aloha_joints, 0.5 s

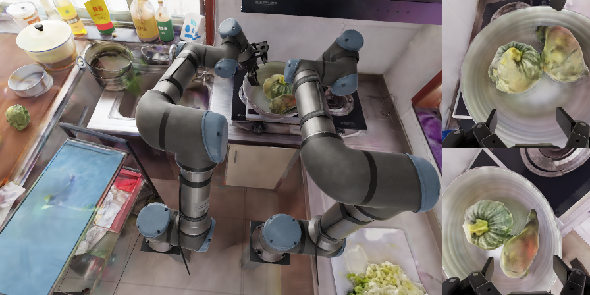R joints -91 -95 -95 -66 101 44, 586 -310 304, 25 19 -95, -65 -69 -30, 87. L joints -98 -111 -82 -60 65 77, 661 -123 285, 20 -46 -86, -98 -7 -19, 87. Camera -188 -9 1055, 51 2 -86, 8 -100 2
[-1.704, -1.939, -1.427, -1.048, 1.129, 1.337, 0.99, -1.584, -1.663, -1.650, -1.150, 1.765, 0.769, 1.00]

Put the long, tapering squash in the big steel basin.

[-1.704, -1.939, -1.427, -1.048, 1.129, 1.337, 1.00, -1.737, -1.772, -1.589, -1.104, 1.909, 0.122, 1.00]
